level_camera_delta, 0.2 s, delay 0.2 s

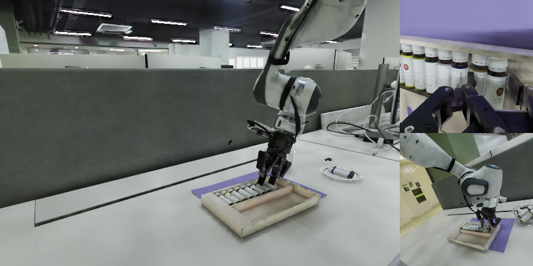R 202 326 689, -39 90 -20, 78 44 45, 40. Camera 354, -1 22 97, 100 2 0

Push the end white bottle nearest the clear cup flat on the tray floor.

R496496493498500501499
